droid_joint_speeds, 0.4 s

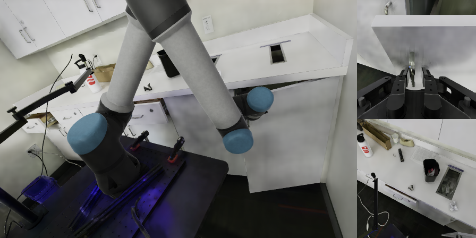R joints -241 -45 119 -164 -46 -92, 515 -290 -132, 61 35 -71, 51 -86 1, 24. Camera -154 -511 371, 62 60 -51, 52 -80 -30

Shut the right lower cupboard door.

[0.32, 0.17, -0.13, -0.64, -0.18, 0.88, 0.72]
